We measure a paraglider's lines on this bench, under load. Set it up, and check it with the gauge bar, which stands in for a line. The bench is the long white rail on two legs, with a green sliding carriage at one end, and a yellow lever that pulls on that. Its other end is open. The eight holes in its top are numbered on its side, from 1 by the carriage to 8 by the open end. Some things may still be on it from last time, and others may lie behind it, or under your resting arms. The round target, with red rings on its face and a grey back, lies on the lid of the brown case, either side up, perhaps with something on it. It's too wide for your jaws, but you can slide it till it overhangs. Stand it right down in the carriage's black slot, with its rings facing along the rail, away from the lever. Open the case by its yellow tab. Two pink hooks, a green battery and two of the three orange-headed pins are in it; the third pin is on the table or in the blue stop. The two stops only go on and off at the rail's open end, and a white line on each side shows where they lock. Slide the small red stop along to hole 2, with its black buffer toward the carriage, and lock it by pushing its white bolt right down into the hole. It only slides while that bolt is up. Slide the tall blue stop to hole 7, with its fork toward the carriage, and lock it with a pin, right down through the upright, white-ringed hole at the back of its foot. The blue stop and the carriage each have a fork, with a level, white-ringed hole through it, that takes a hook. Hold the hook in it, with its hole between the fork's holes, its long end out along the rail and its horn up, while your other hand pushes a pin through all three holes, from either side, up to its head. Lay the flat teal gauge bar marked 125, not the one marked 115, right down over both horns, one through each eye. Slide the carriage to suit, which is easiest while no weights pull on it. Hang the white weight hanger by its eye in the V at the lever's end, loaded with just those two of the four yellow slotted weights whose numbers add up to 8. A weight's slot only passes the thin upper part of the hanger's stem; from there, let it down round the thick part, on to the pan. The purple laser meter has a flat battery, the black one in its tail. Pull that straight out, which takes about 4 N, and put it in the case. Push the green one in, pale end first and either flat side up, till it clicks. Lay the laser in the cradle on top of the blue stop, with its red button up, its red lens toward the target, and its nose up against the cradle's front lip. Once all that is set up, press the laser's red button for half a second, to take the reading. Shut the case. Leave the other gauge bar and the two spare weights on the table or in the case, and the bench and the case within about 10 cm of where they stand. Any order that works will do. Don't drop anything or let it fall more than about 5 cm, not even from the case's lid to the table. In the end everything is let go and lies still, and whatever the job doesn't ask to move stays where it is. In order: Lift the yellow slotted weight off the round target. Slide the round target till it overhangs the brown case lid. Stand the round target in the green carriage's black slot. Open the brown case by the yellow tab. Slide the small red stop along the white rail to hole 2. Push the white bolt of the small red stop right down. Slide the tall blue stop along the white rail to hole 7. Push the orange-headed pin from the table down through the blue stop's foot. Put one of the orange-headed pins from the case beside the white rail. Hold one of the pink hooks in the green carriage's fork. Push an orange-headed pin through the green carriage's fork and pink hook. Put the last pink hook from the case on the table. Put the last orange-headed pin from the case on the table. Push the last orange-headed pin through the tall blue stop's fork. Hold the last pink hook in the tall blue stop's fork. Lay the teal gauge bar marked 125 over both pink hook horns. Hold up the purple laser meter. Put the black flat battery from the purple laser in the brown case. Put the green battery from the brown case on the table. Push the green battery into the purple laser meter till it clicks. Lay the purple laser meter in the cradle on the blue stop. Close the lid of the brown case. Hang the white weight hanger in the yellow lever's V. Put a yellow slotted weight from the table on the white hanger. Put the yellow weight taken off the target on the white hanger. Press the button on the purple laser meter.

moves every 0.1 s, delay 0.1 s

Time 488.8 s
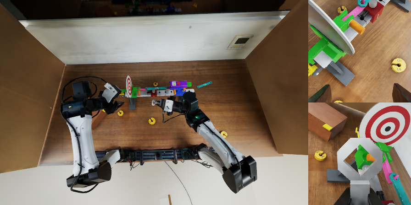C570 R497665308408527530516457589014 L454655310558571540559498419054

R501484492504495503490 L545483489524542498500
R502484494504497503490 L544482487525541496500
R502485496503498503490 L544481486526541495500
R502486497503499502490 L543481484527540493500
